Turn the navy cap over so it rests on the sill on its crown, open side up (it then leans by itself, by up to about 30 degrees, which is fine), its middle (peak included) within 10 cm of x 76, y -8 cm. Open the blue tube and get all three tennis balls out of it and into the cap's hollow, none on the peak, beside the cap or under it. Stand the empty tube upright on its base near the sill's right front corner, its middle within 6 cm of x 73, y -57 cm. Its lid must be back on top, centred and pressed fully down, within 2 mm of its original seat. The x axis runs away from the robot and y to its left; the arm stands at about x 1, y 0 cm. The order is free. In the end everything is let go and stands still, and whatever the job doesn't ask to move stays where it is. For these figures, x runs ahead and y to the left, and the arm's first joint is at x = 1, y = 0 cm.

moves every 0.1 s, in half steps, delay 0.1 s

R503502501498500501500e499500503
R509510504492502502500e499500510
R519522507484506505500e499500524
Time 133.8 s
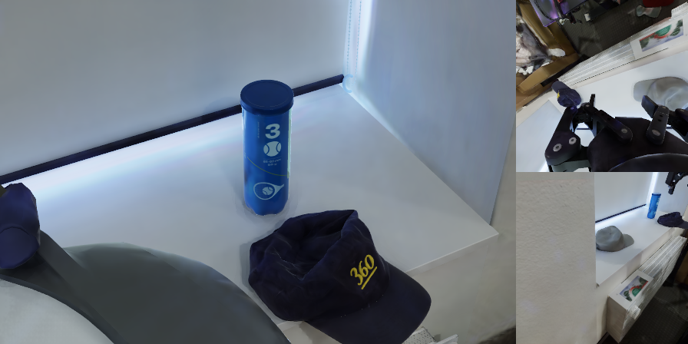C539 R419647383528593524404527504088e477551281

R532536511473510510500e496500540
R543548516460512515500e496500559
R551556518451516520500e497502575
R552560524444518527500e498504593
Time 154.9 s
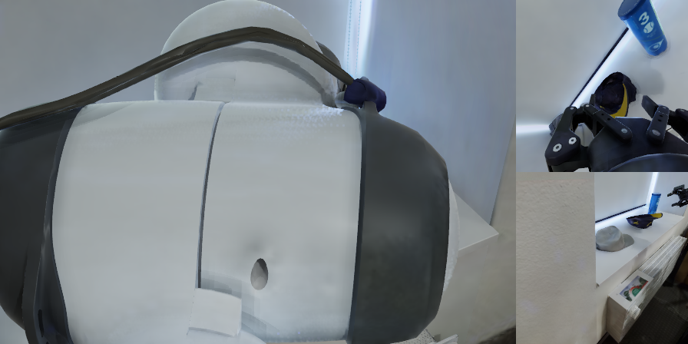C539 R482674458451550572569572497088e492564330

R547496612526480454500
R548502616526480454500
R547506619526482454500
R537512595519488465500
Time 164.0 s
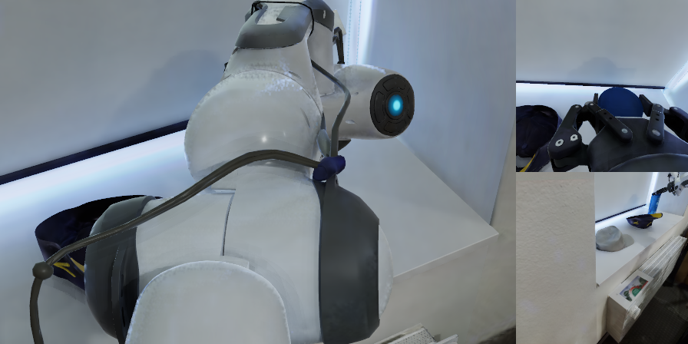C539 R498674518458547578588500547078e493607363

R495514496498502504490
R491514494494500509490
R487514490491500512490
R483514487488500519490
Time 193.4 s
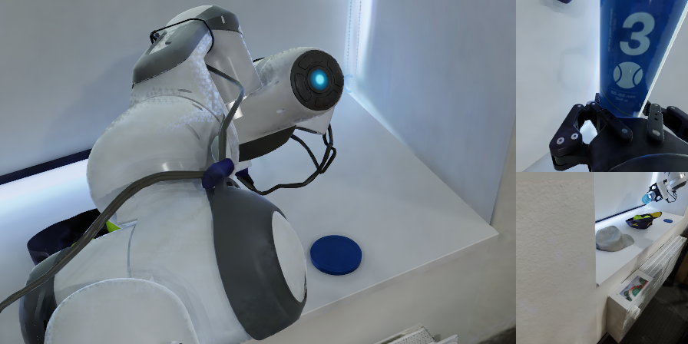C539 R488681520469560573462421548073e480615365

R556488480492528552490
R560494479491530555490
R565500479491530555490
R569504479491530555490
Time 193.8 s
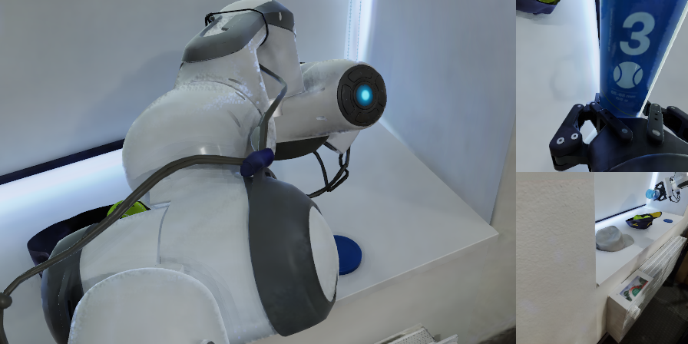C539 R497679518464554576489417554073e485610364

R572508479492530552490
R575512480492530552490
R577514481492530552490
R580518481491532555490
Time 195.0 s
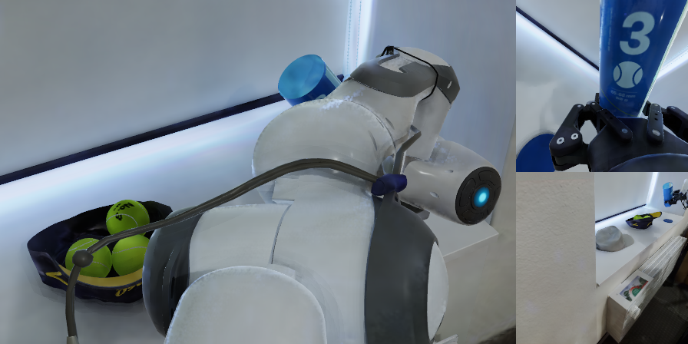C539 R529685510465535587569447550073e504609362

R594542489491532555490
R595542491493532554490
R595544491493532554490
R596546493493532554490
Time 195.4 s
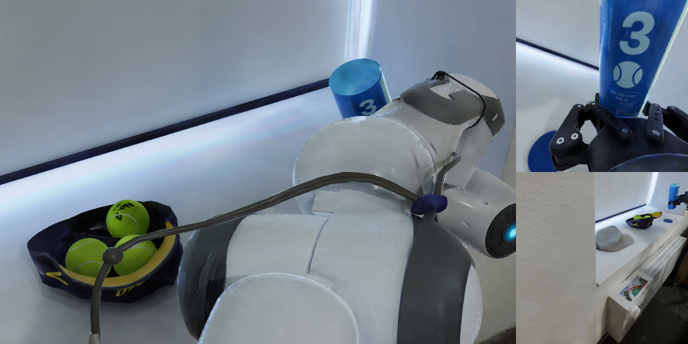C539 R542689506469530590587472539073e510612361

R591558496493530549490
R583566501494528544490
R570568504497524537490
R555556509498518527490
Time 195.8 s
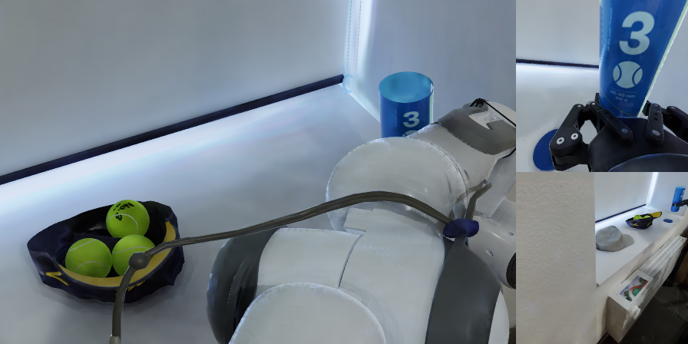C539 R551695504474528592595491530073e514616360

R540554511499512517490
R532548513502508511490
R526546512502508508490
R525546510501508506490
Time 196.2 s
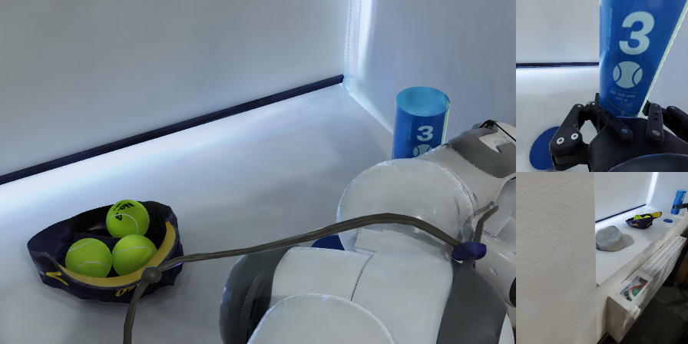C539 R554701504475527593596498526073e516621361

R527544509501506506490
R527540509502506503490
R527538509502506503490
R526538508502506503490
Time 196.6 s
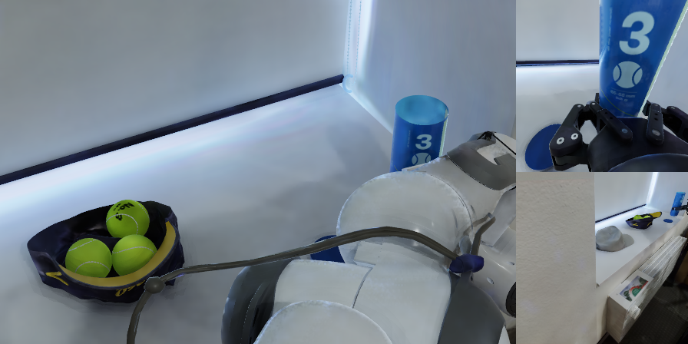C539 R554704504475527593596499526073e516625361

R525536506500506504490
R525530506500506504490
R525524506502506503490
R525520506502506503490
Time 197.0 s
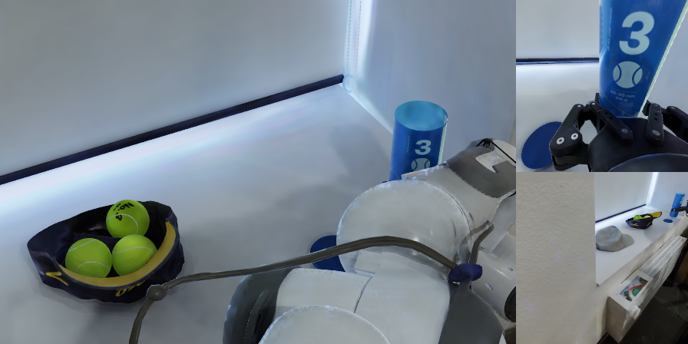C539 R554707504475527593596499526073e517627361

R525520506500506504490
R524520504500506504490
R522518505502506503490
R516508507
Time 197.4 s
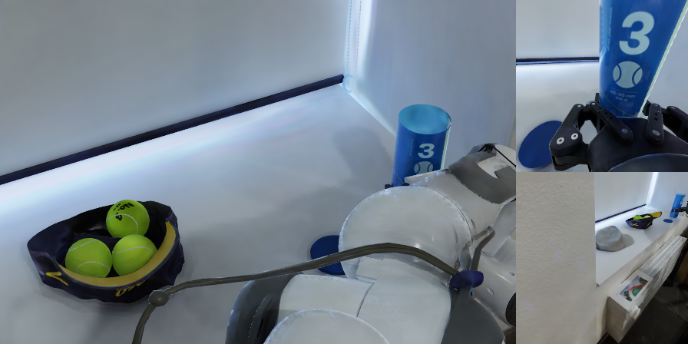C539 R556708504476527593597500525073e517629361

R509502506
R502502503
hold
hold
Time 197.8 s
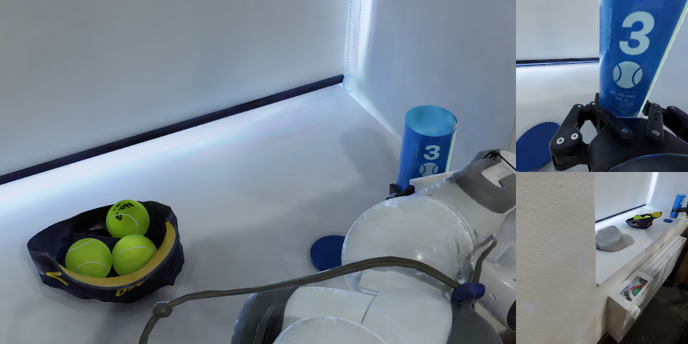C539 R557709505477525594597501524073e518632361

hold
hold
hold
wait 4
R498502497497500499515
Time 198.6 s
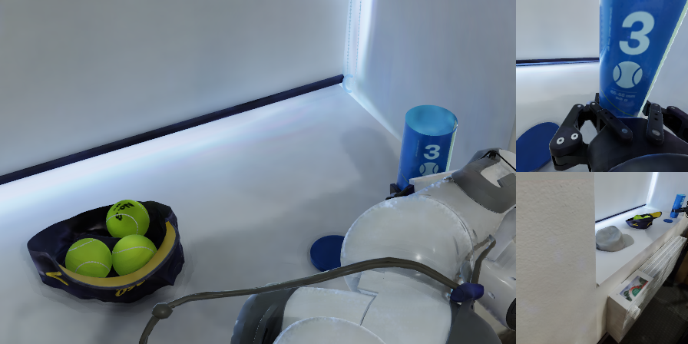C539 R557709505477525594597500523073e518632361

R498502497497500499515
R498502497497500499515
R497498499500498500508
R500492500
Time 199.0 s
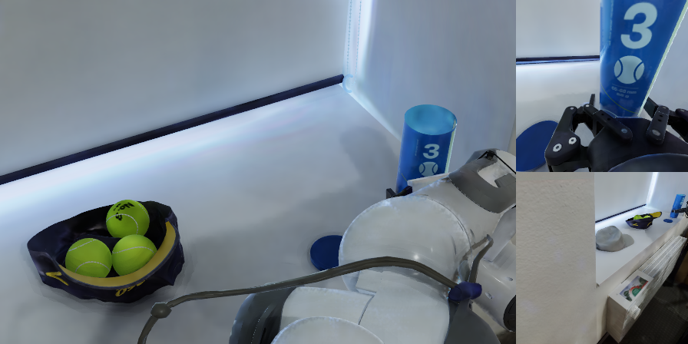C539 R557710505478527594597500523088e517632361

R500490500
R500490500
R498490501
R498490501
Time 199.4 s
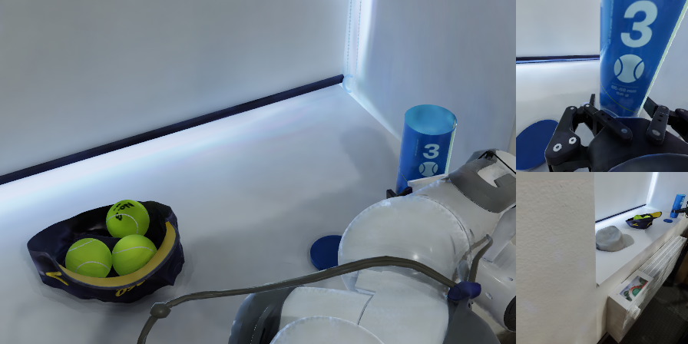C539 R557710505478527594597500523088e517632361

R498492501
R500494500
R506492475
R514492449
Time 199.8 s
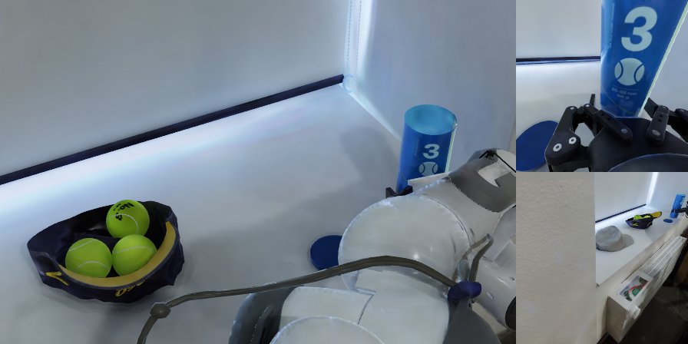C539 R557709505477526594597500524088e518631361

R519492420
R524488401
R521484396
R486490401496500498500
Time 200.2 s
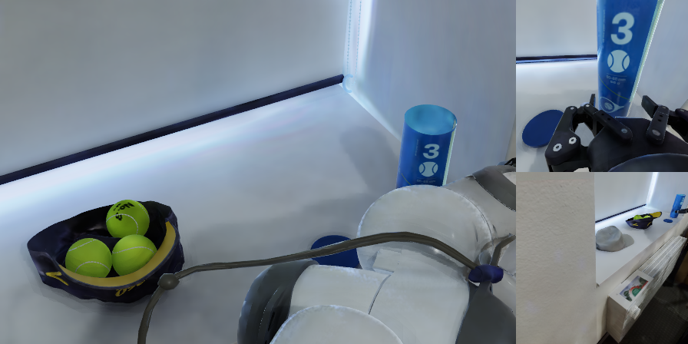C539 R561709497476526594597501524088e520623359

R451498408492498495500
R429504422490496495500
R407508437487494494500
R398512448486494492500
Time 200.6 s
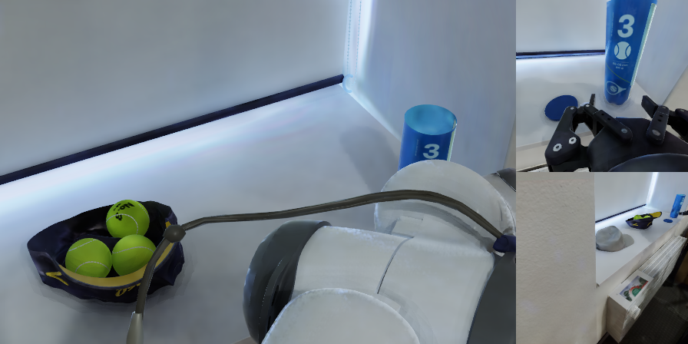C539 R558710485476530592597502525088e520611357

R398516457485494491500
R402520462485494491500
R413518465485496491500
R427516470487496490500
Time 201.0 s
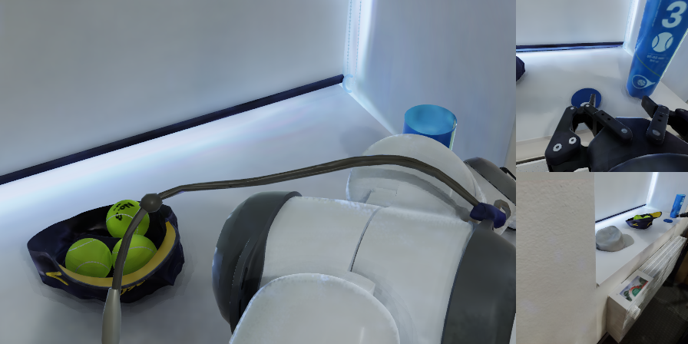C539 R544713479472537589596503529088e515604357

R441512473489498490500
R457508480492498491500
R465506484493498493500
R470504486496498493500
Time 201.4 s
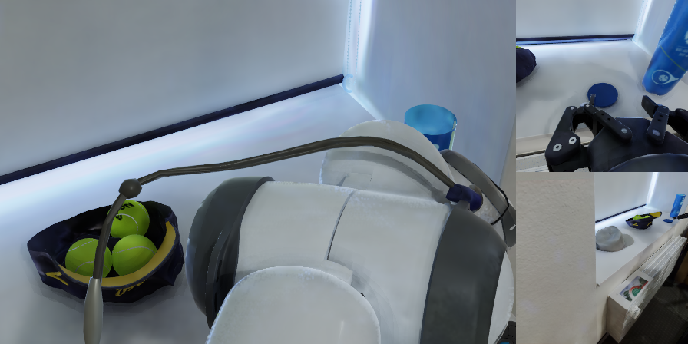C539 R536716476471543586595503531088e511600356

R472504489496498493500
R473504491496498493500
R474504492495498491500
R472504493496498490500
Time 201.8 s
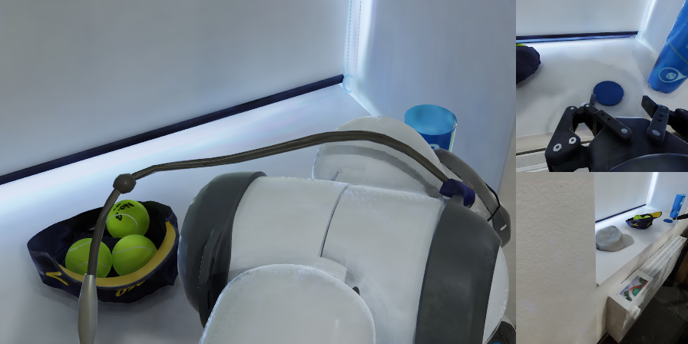C539 R532717474471545584595503531088e510599356

R472504493496498490500
R478502495498498492500
R485502498499500494500
R490500499499500494500
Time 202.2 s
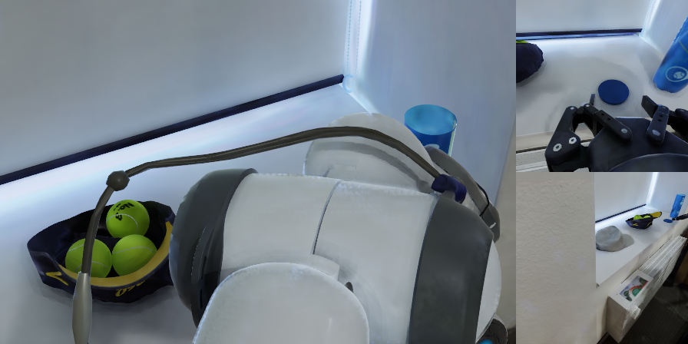C539 R530717473470546584595503532088e509598356

R493498500500500493500
R493498500500500493500
R493498500500500493500
R494498501
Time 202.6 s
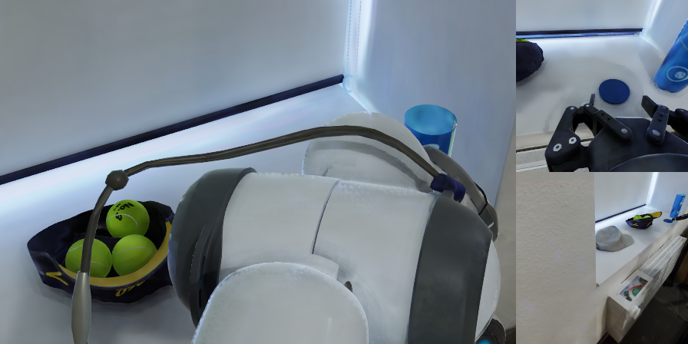C539 R530717473471547583595502532088e508598356

R496498500
hold
hold
hold
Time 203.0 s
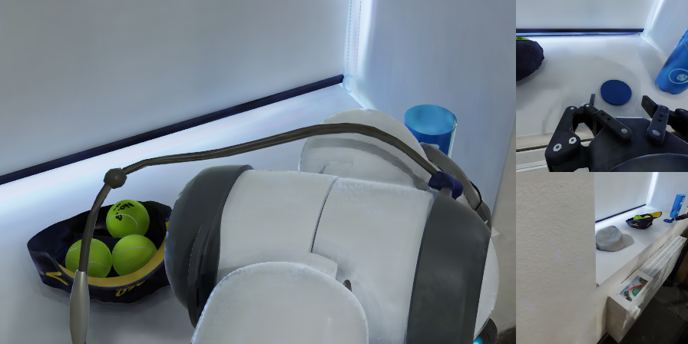C539 R528717473472547583595500532088e508597356

hold
hold
hold
hold
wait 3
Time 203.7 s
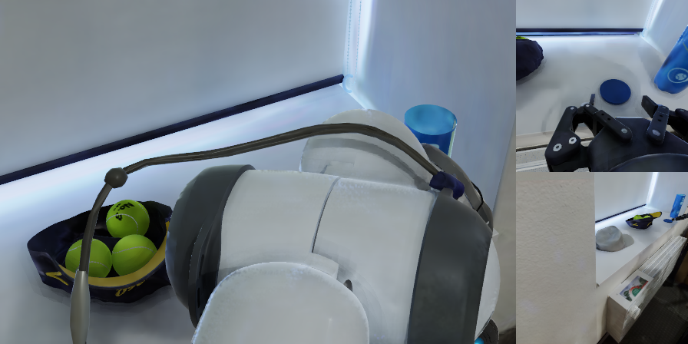C539 R529717473472547583595500532088e508598356

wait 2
R499514517
R498530534
R498530534
R498538546
R498544550
R499544552
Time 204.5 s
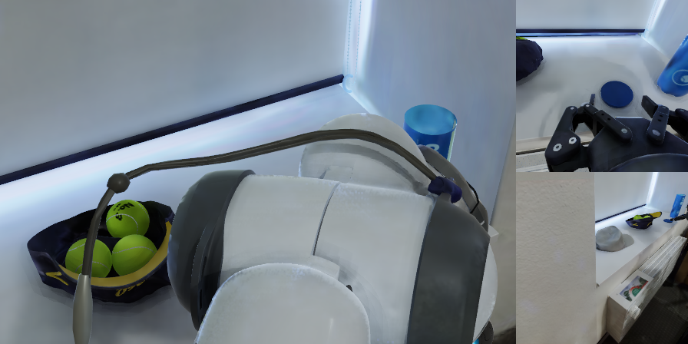C539 R528718476471546584594500533088e508600357

R499540545
R497536544
R495530541
R492526540
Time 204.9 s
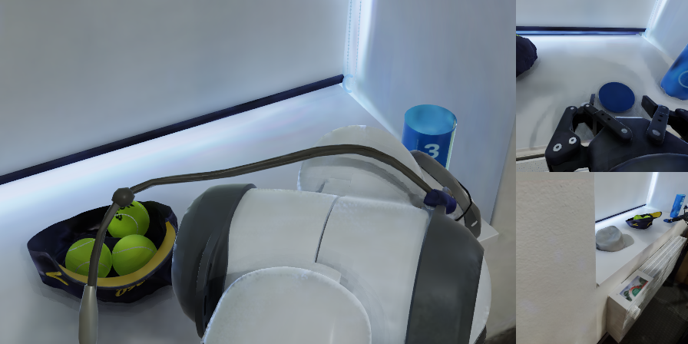C539 R527721480471546584594499533088e509604359

R493524535
R492522533
R491524531
R489524532
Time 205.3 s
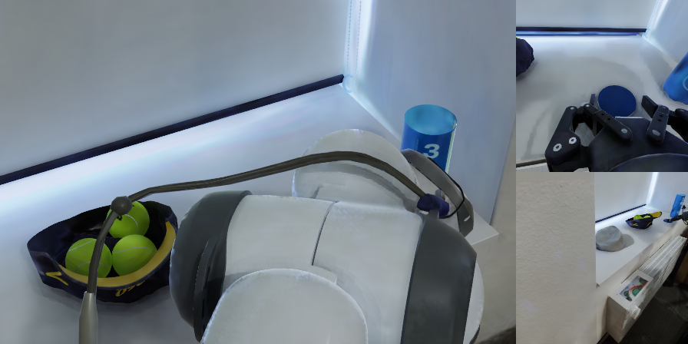C539 R526722483471546584595499533088e508606360

R492524529
R494524525
R495522519
R496522517
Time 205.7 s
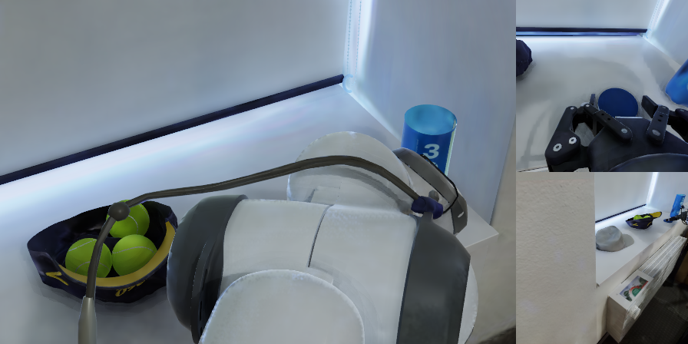C539 R525722485472546584595499532088e507608361

R498522515
R497520514
R497518514
R496514509
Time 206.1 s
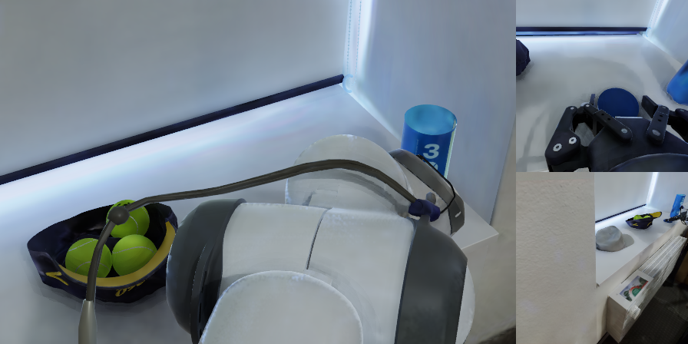C539 R525723486472546584595500532088e507609361

R500508504
R503502501
R503500498
R502500496
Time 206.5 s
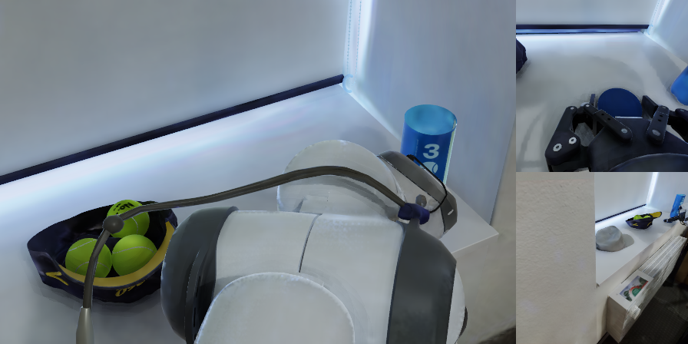C539 R525725487472547584595500532088e506612362

hold
hold
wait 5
R500500496500500500460
R500500496500500500460
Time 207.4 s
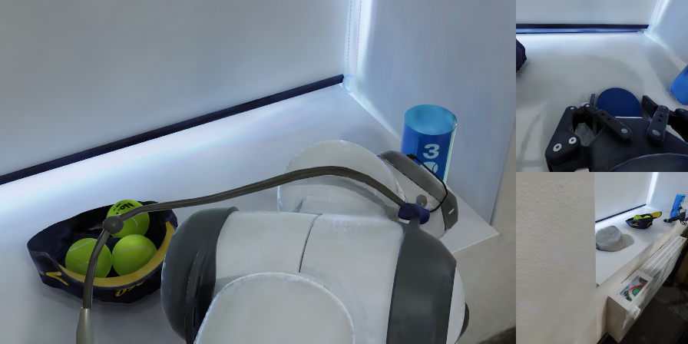C539 R525725487472547584595500532086e506612362

R500500496500500500460
R500502496498500501460
R500502496498500501460
R500502496498500501460
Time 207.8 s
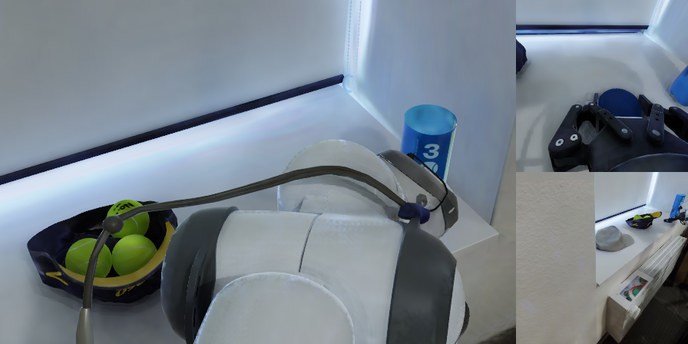C539 R525724487472547584595500532077e506611362

R500502496
R500502496
R500502496
R500502496
R503474489
R507444484
R512398474
R515354472
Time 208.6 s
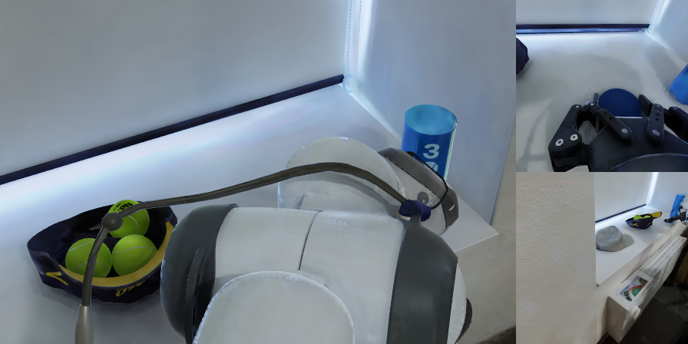C539 R525723486471548583595501533077e506609361

R524322471
R518356475
R520356471
R535364474503504501490
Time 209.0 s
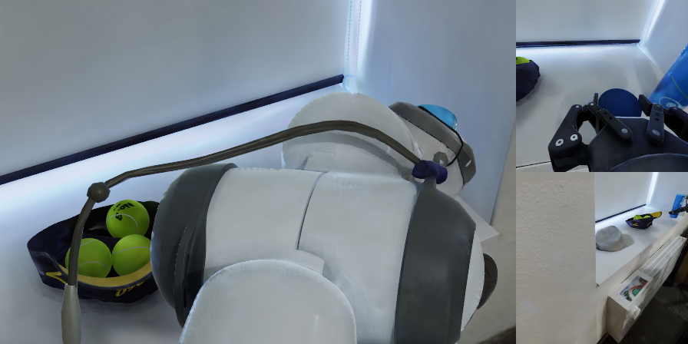C539 R529704484472548583595500532077e506596356

R556358477
R584358488503508501490
R603364496504508502490
R615378504506510501490
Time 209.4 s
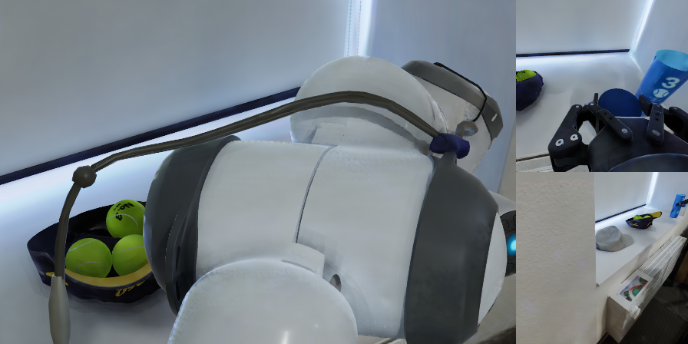C539 R539687481474549583595500530077e506586350

R622390512506510501490
R610404522507508503490
R593414530507504503490
R556438529507502503490
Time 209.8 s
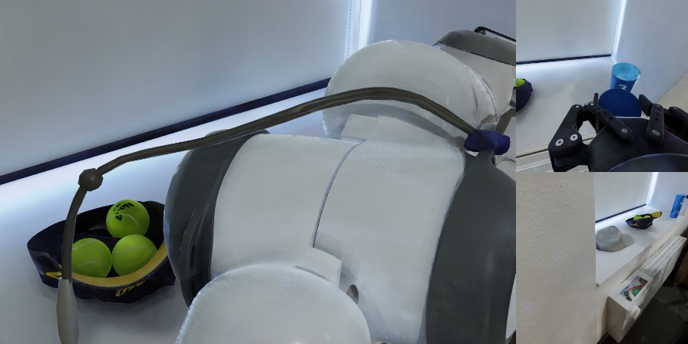C539 R558674479480550584597500523077e510582346

R527458528507498503490
R505474527507498503490
R498482527507496500490
R498482527507496500490
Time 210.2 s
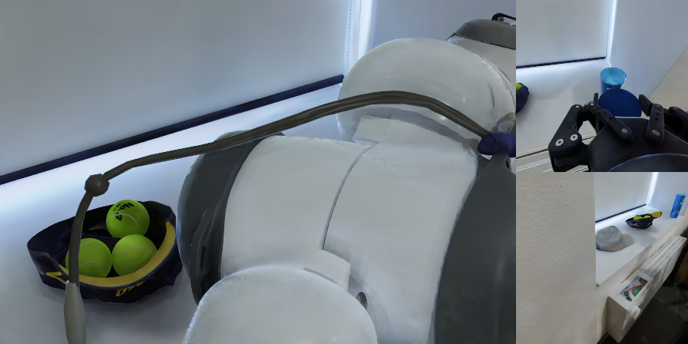C539 R563669480481550584598501522077e511583346

R498482527507496500490
R500484523507498500490
R501490516
R502494511
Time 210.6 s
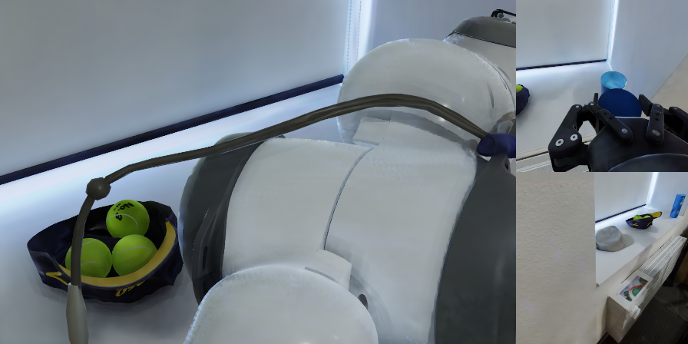C539 R563668482479548585597500523077e511583346

R503496505
hold
hold
hold
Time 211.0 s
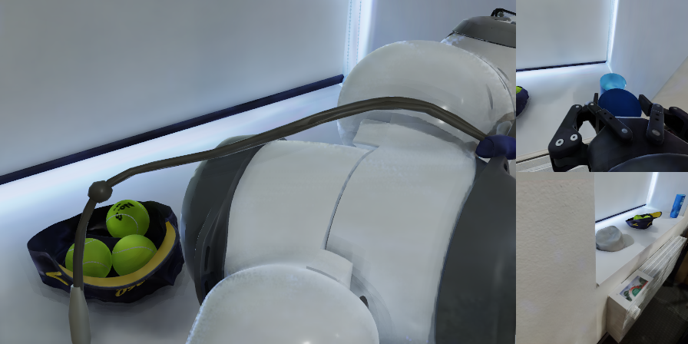C539 R563667483479547586597500523077e511584347

hold
hold
hold
hold
hold
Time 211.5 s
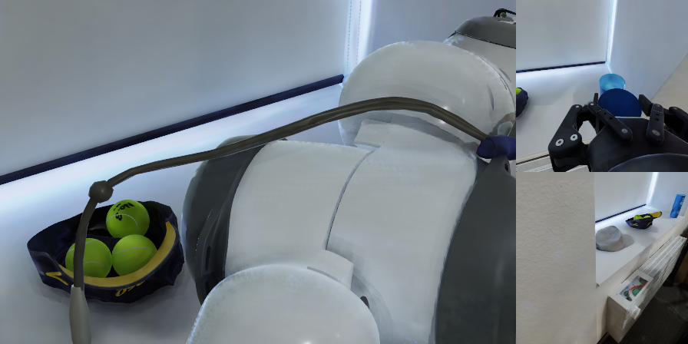C539 R563667483480547586597501523077e512584347

hold
hold
R490504522
R484506547
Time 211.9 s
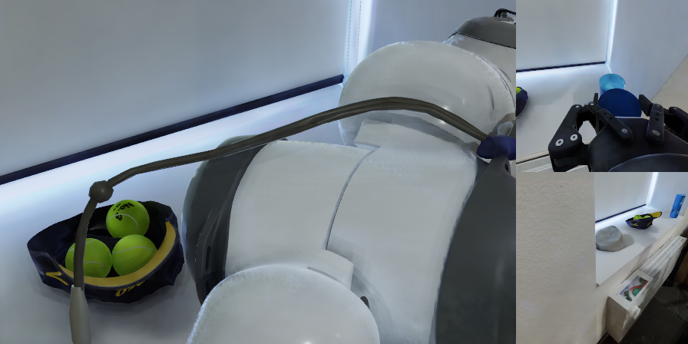C539 R563667484480547586597500523077e512585347

R479510574
R478516586
R480520585
R486522577496504500490
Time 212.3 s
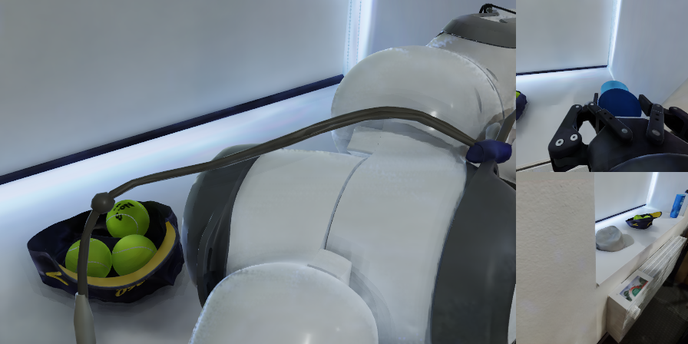C539 R559667492478545587597500525077e511590350

R494520560494504499490
R500516549493504497490
R503512543493504497490
R502510538493504497490
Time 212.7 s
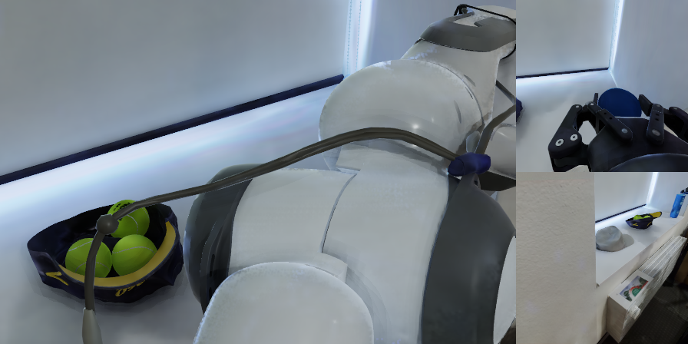C539 R558668498477544587597500525077e511595354

R500510535493504497490
R499512533493506497490
R498514532492506498490
R497514530492506498490
